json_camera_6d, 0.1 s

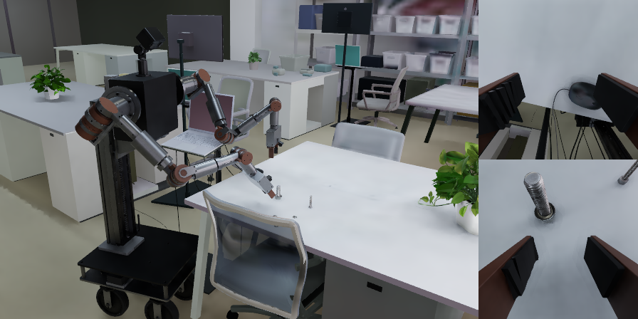R 138 154 1962, 53 64 55, 48 31 -82, 49. L 188 -34 2324, 0 94 34, -35 32 -88, 72. Camera 875, 0 -94 -34
{"right": {"position": [0.138, 0.154, 1.962], "rotation": [0.703, -0.697, 0.141, 0.476, 0.314, -0.822], "gripper": 0.049}, "left": {"position": [0.188, -0.034, 2.324], "rotation": [0.936, 0.115, -0.332, -0.351, 0.317, -0.881], "gripper": 0.072}}

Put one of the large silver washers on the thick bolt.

{"right": {"position": [0.102, 0.185, 1.934], "rotation": [0.757, -0.650, 0.071, 0.357, 0.321, -0.877], "gripper": 0.048}, "left": {"position": [0.190, -0.036, 2.324], "rotation": [0.937, 0.113, -0.332, -0.350, 0.317, -0.881], "gripper": 0.071}}
